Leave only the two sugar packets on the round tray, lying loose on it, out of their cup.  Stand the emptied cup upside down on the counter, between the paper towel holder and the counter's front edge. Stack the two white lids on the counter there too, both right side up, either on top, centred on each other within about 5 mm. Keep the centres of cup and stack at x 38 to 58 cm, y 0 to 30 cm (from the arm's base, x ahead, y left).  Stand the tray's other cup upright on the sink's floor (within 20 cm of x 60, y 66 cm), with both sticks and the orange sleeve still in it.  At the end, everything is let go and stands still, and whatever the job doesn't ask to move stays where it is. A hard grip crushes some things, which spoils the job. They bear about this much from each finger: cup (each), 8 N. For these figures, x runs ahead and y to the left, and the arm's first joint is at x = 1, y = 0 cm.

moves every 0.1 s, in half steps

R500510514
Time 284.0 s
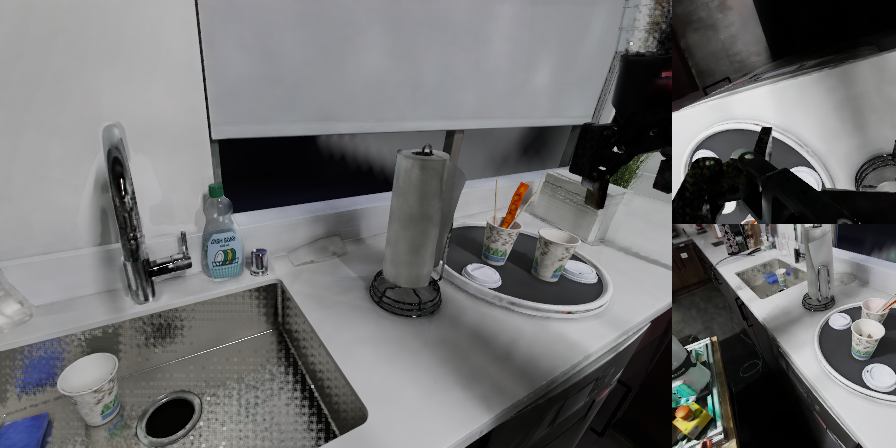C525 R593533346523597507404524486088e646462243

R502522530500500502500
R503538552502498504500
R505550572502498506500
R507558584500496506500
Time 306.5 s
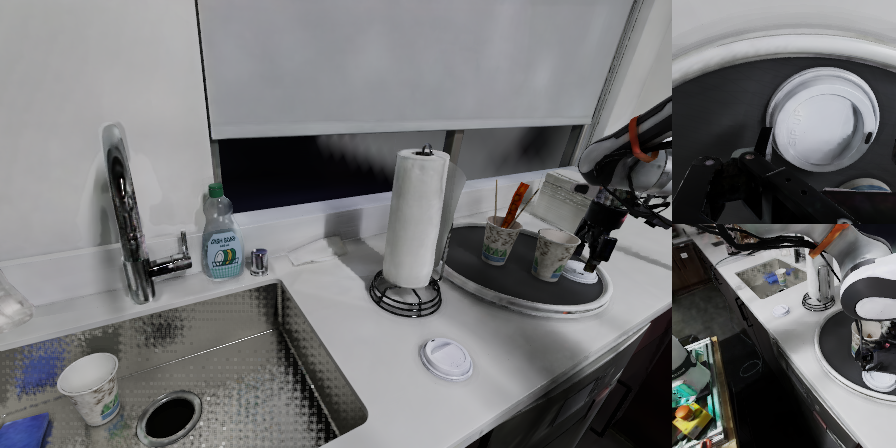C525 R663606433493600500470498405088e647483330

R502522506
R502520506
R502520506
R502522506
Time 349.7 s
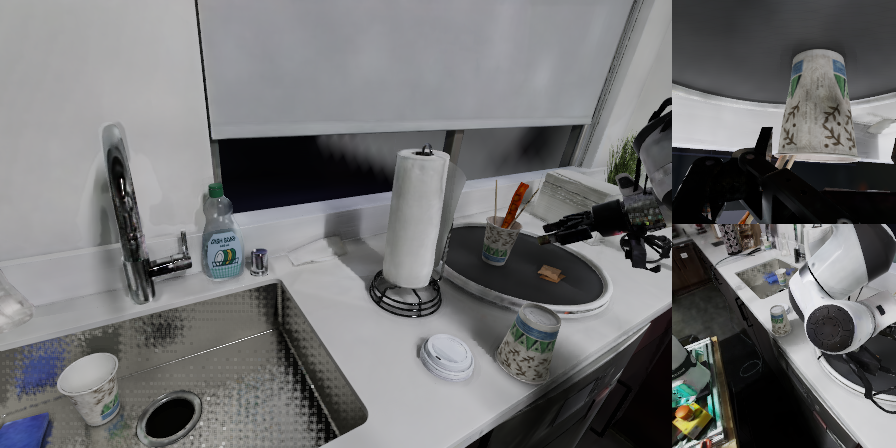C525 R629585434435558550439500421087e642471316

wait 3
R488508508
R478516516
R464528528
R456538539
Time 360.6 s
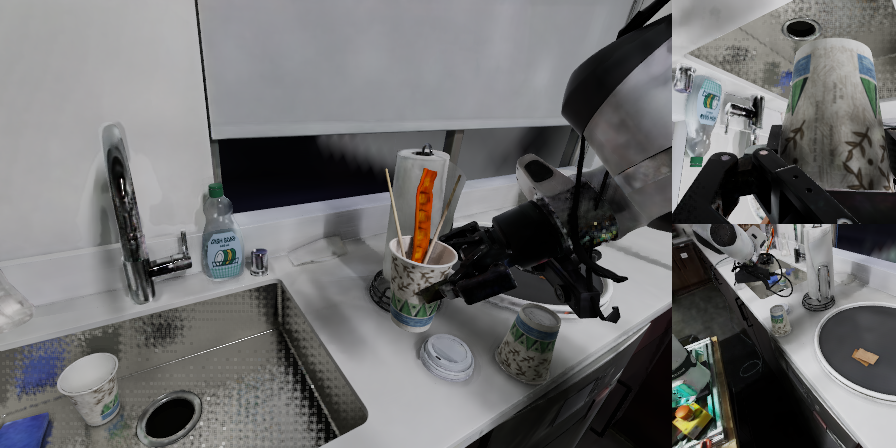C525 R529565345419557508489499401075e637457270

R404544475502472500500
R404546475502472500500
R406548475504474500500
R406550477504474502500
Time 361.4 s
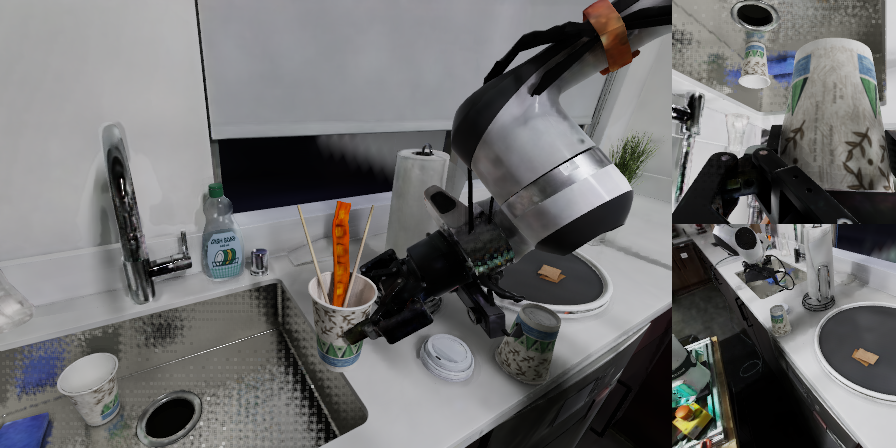C525 R504576337419558489512498401075e620462289

R408560483504478502500
R408560483504480502500
R408560483504480500500
R408560485504482500500
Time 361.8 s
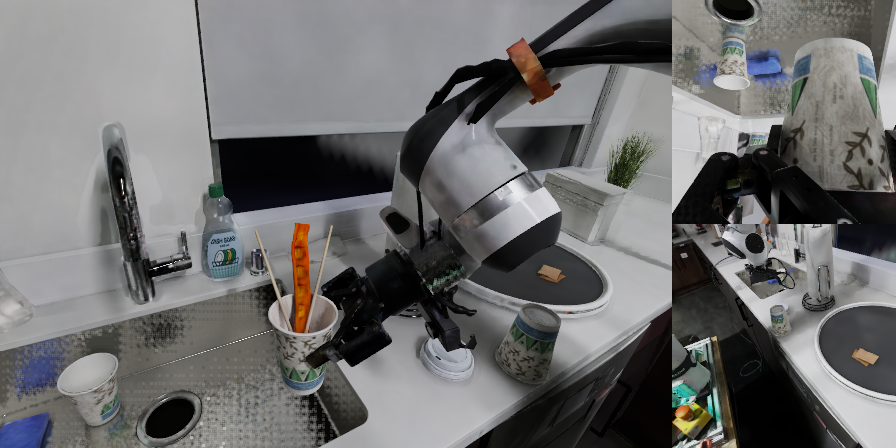C525 R493583334420557482520498402075e612467297

R406558485504482502500
R406558485504482502500
R406556485504482502500
R406556485504482502500
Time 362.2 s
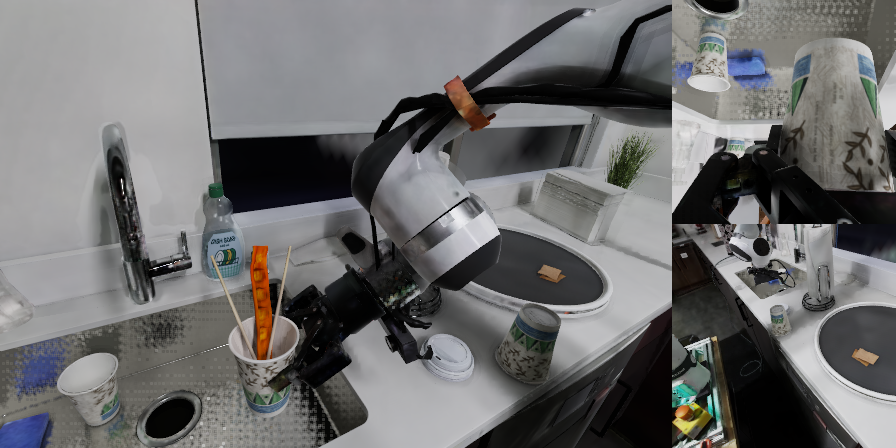C525 R479592330423558474531499405075e601477304

R404556483502484502500
R404554485500484502500
R406558485500486502500
R406560487500486502500
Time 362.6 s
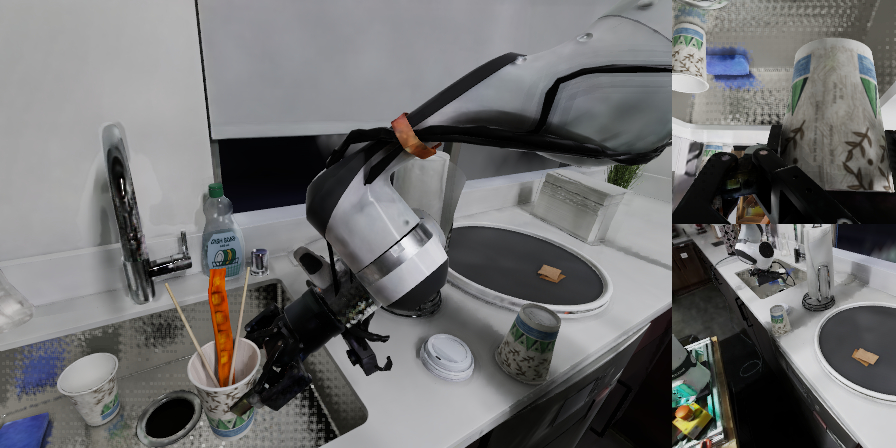C525 R469599327425558468539500408075e593485308

R408562489500488502500
R414568491500488502500
R418572493498490502500
R422576495498492504500
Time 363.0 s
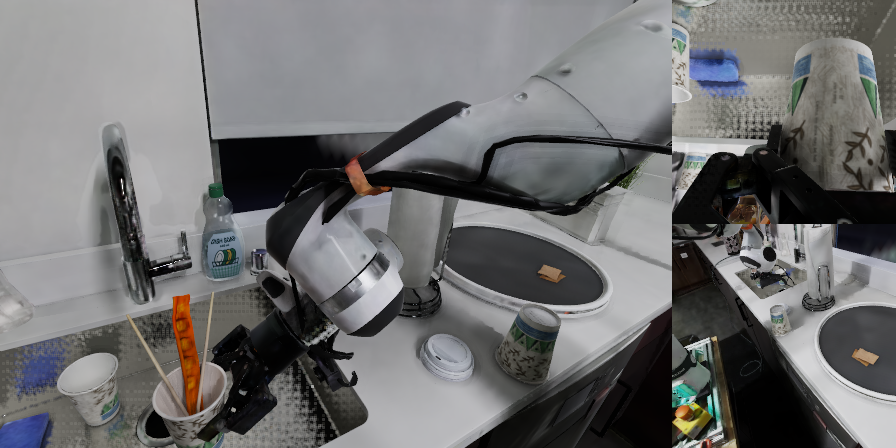C525 R458608324428559464545500411075e585497310

R430582497498494504500
R436586499498494504500
R442586499498496504500
R448582501496496504500
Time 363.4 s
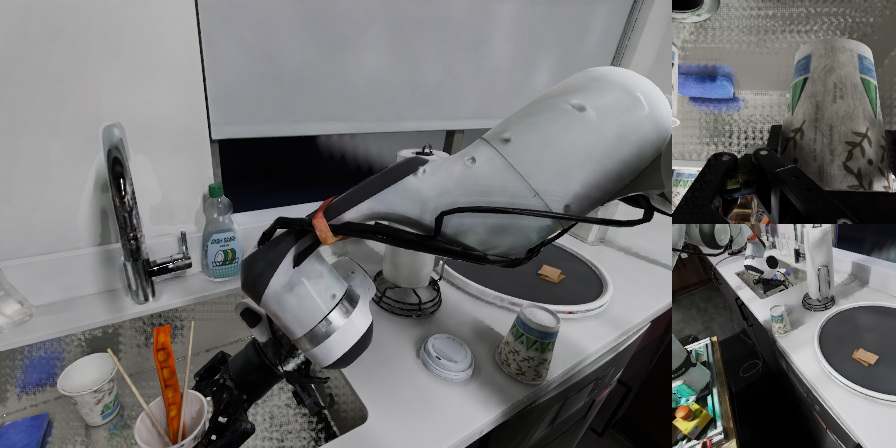C525 R450623323429560462548500412075e577511311

R454574501496498504500
R460562503496498504500
R466548504496500504500
R470536504496500506500
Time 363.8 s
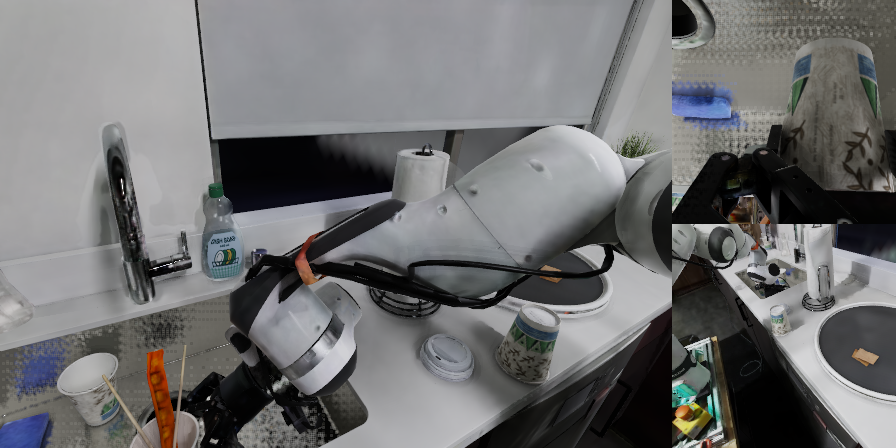C525 R446634322430560461548500412075e573522311

R474522504496500506500
R478516502
R480512502
R482512500
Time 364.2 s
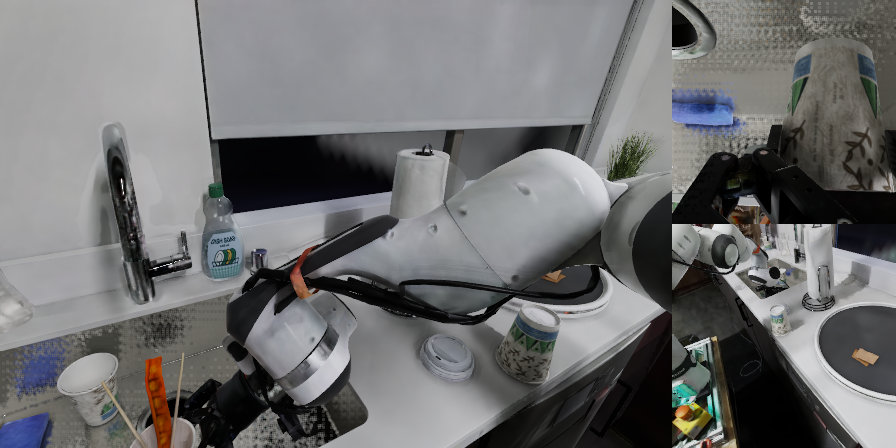C525 R445637323429559462548500412075e572526310

R484512500
R484514500
R486514500
R488508500
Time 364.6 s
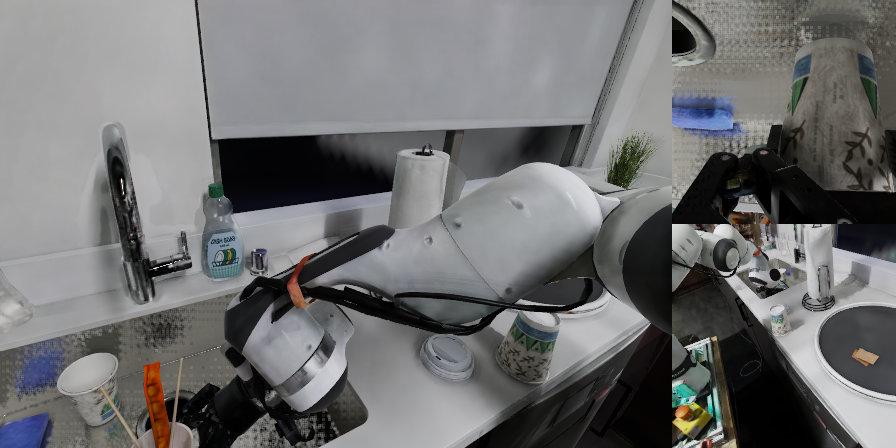C525 R443640322429559462548501412075e571530310

R490502500
R490496500
R492494500
R494494502
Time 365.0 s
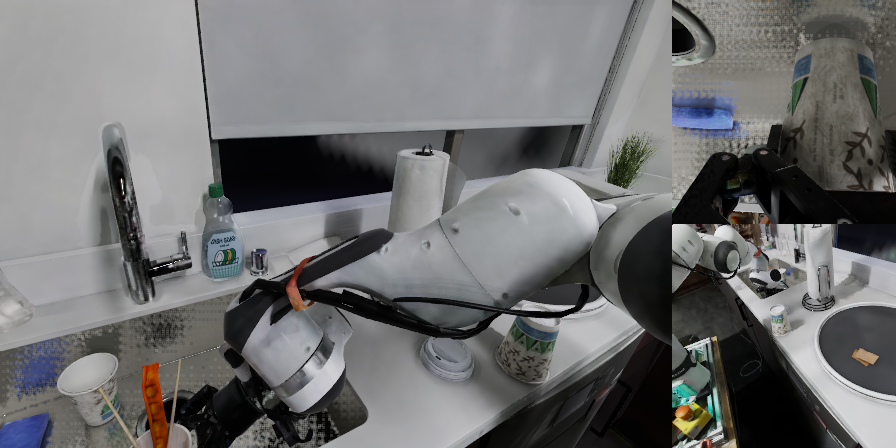C525 R443640322428558461548501412075e571531310

R496498500
R498500500
hold
hold
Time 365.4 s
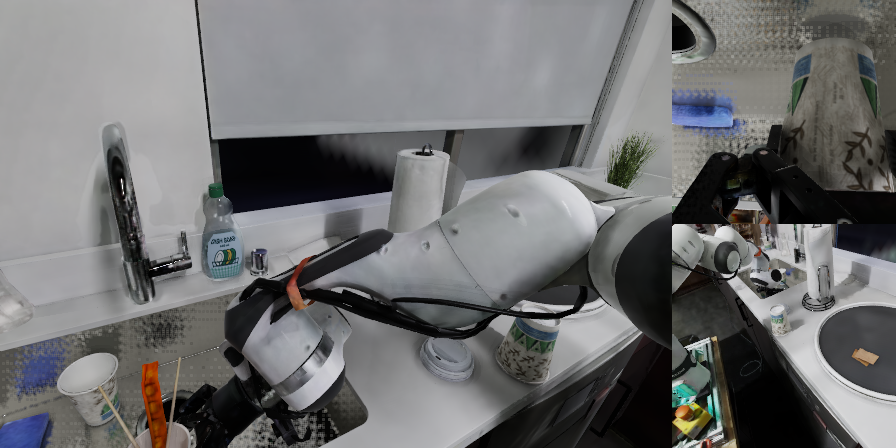C525 R442640323428557460548500412075e571532310

hold
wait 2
R500498500500500498513
R502498500500500498513
R502498500500500500510
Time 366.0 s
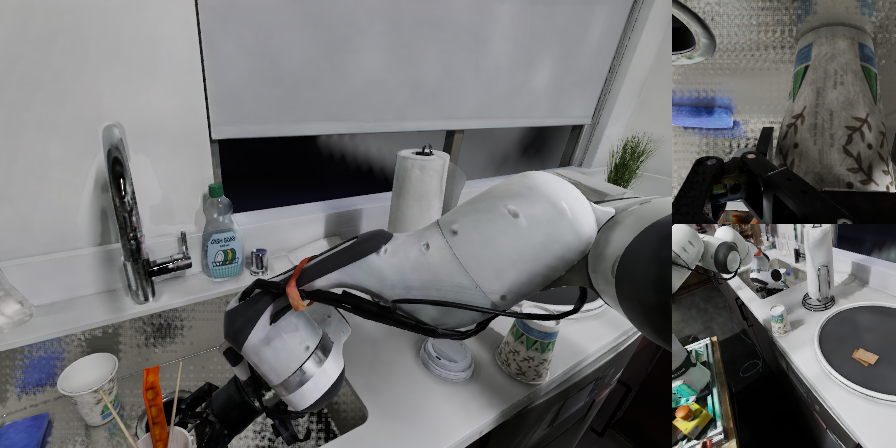C525 R442640323428557460548500412087e571532310

R502496500
R514486508
R526476514
R544458523
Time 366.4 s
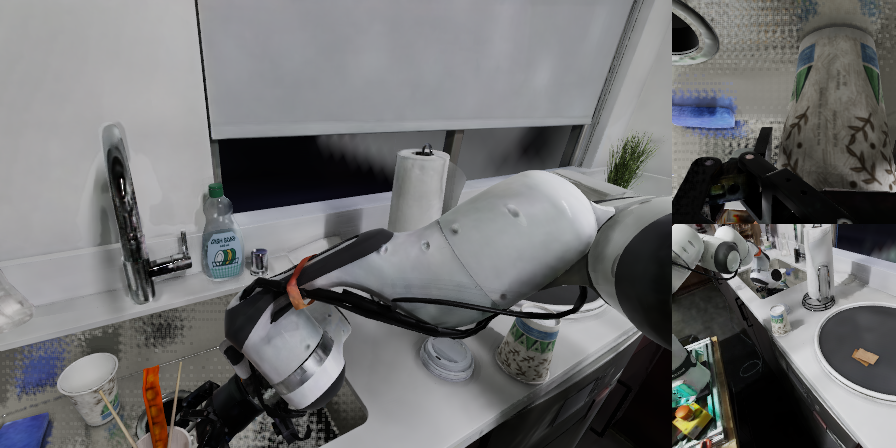C525 R442640324428557461548500412088e571531310

R562444529
R572426527
R576414521
R570402511
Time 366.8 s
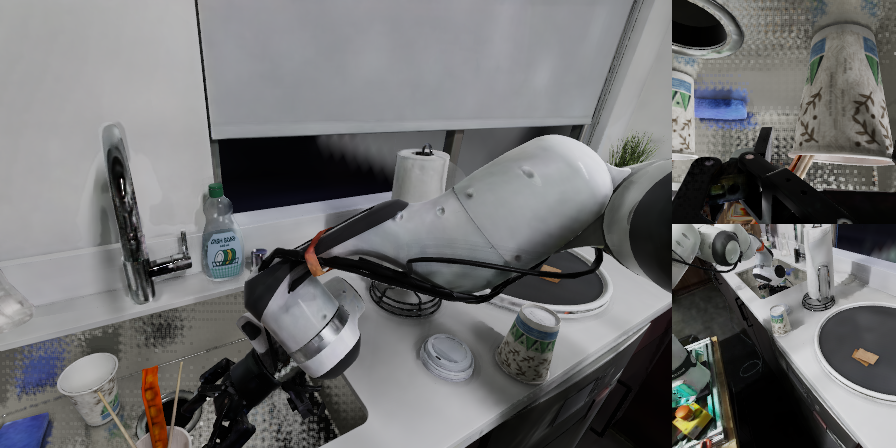C525 R448632331428557461547499412088e575523314

R564396499
R558392493
R556392489
R556392489
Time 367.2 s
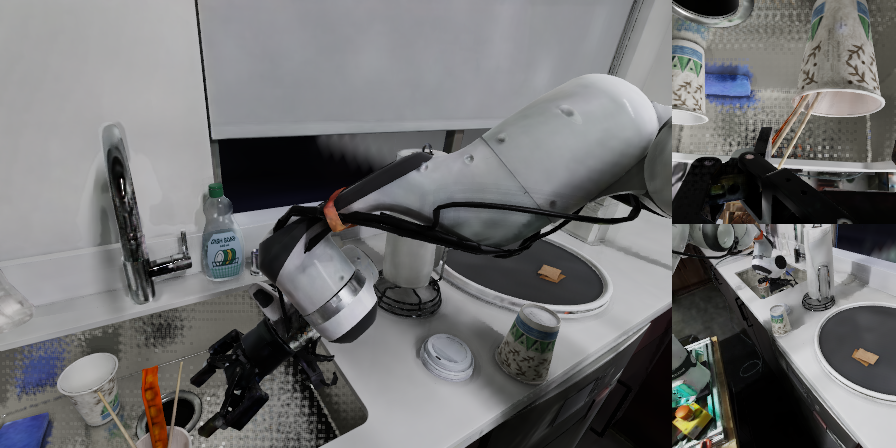C525 R452620333428557461548501412088e579511315

R556394491
R552406491
R550418491
R544448489
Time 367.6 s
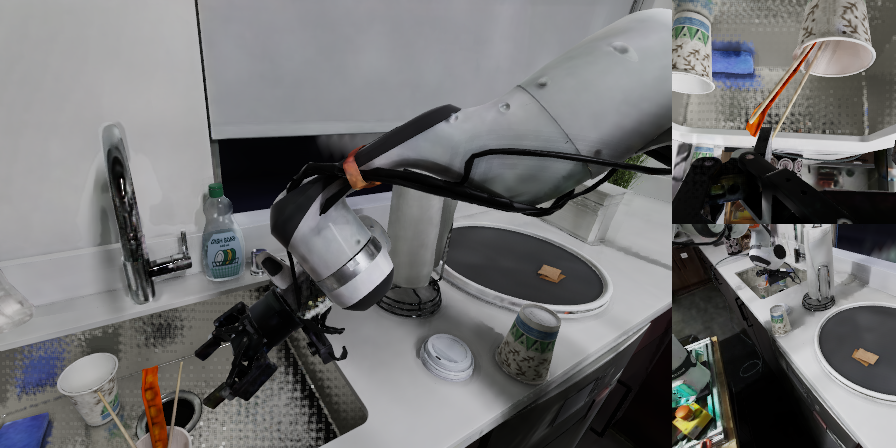C525 R455605334427557461548501412088e584500313

R540472487
R534488486
R530496486
R526494486
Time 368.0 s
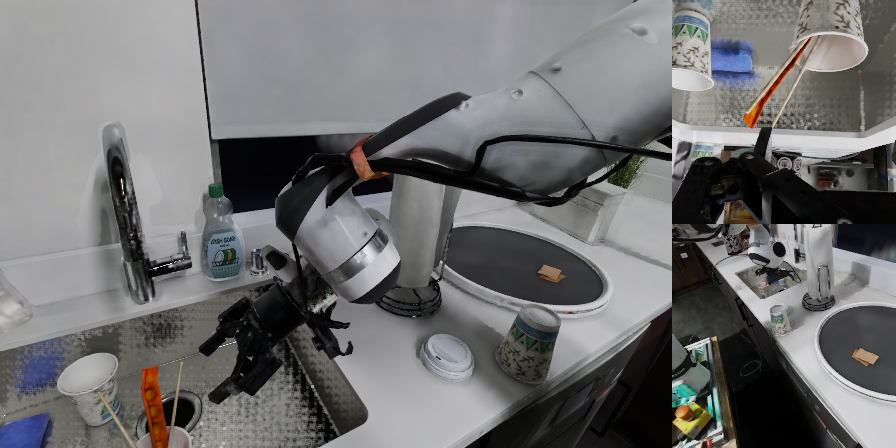C525 R457604334428557461548500412088e585498312

R522492488
R520490490
R514490494
R508492496
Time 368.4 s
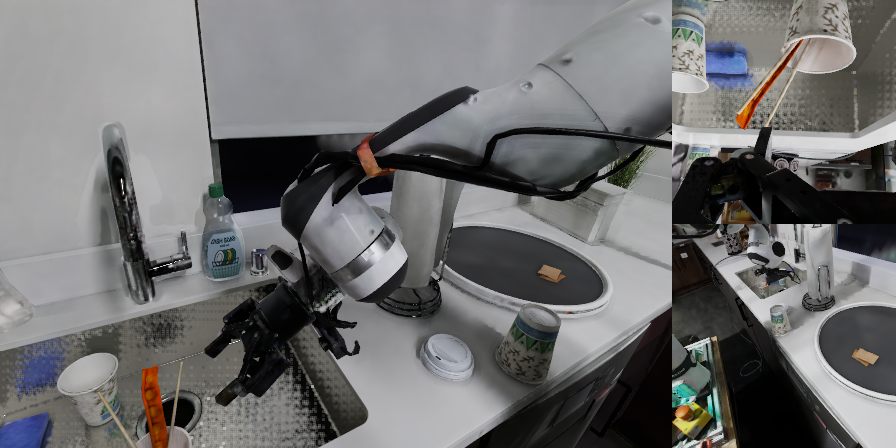C525 R460603333429558460548499412088e587495312

R502496496
R496500498
R494502498
R494502500
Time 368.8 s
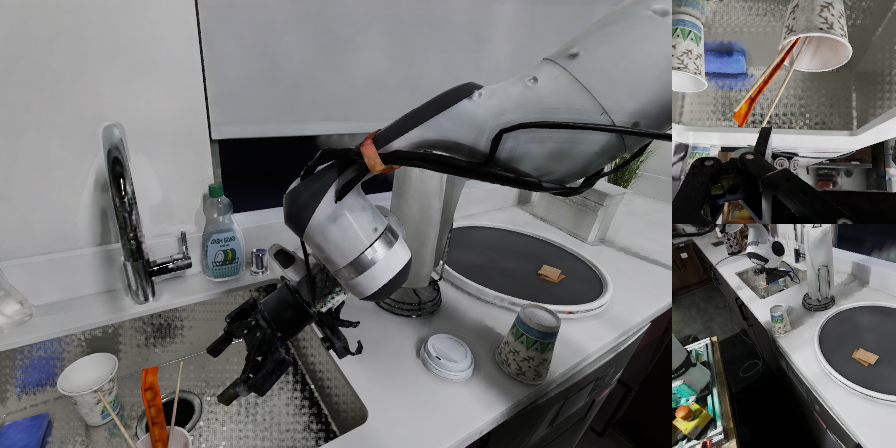C525 R460602332429558460548499412088e587494312

R494502500
R494502502
R494504502
R496504504
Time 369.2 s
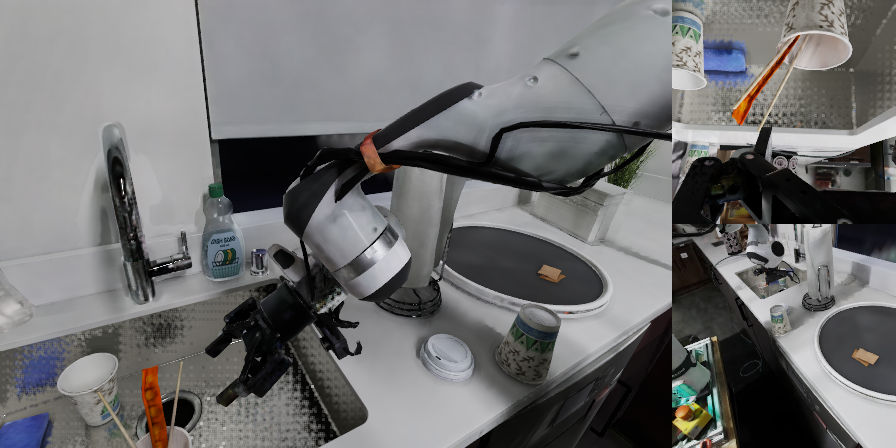C525 R460602332428557460548500412088e587494312

R496504504
R496504504
R496504502
R494504502
R494504502
R494504502
R494502504
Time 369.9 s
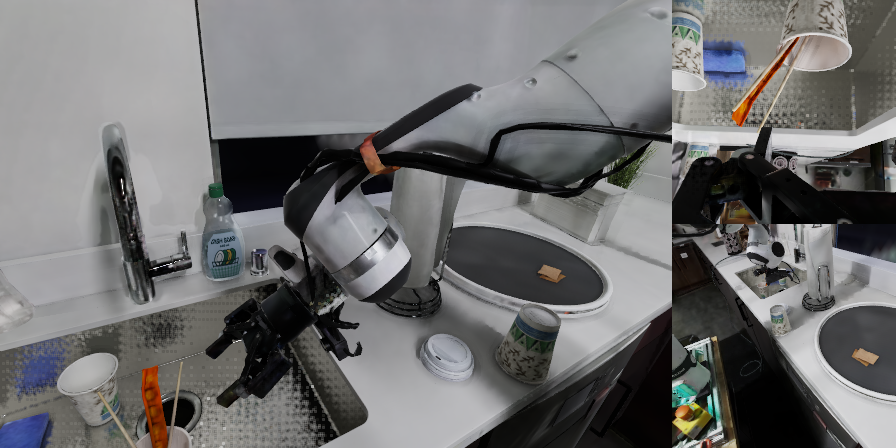C525 R460602332428557460548499413088e587495312

R494500504
R496500504
hold
hold
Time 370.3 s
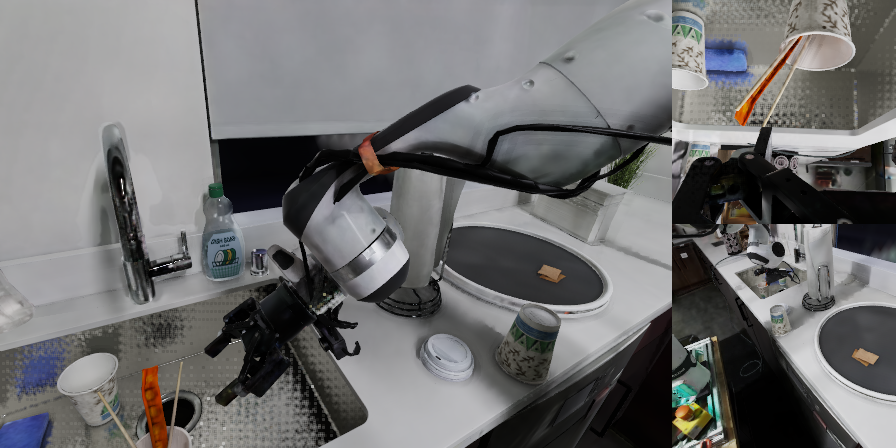C525 R459602332428557460548500412088e587495312

hold
hold
hold
hold
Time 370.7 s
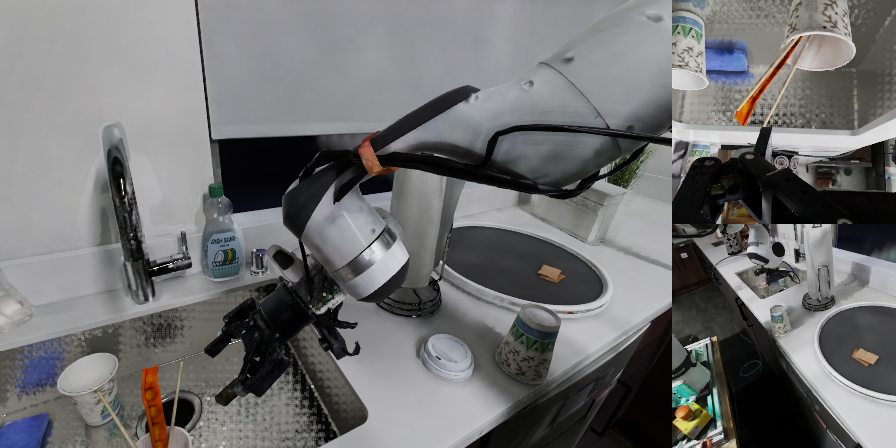C525 R459602332428557460548500412088e587495312

hold
hold
hold
hold
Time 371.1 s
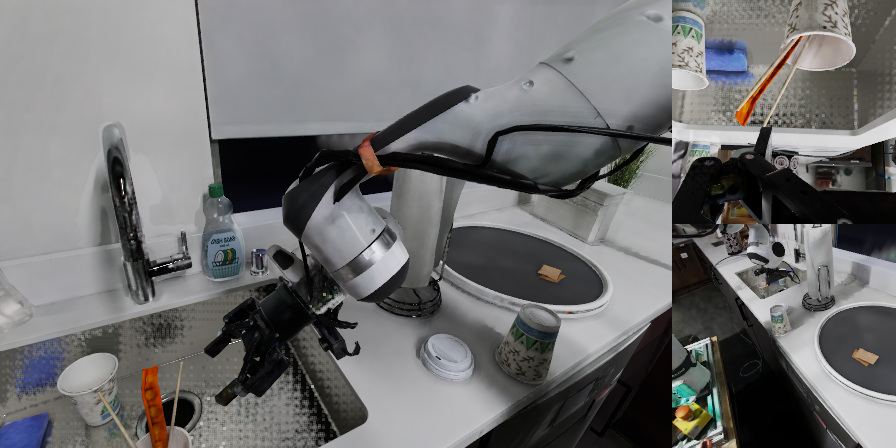C525 R459602332428557460548500412088e587495312

hold
hold
hold
hold
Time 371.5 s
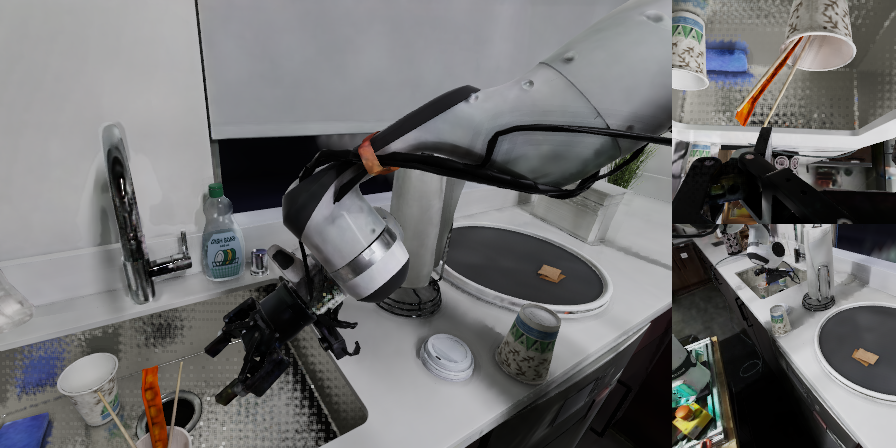C525 R459602333428557460548500412088e587495312

done
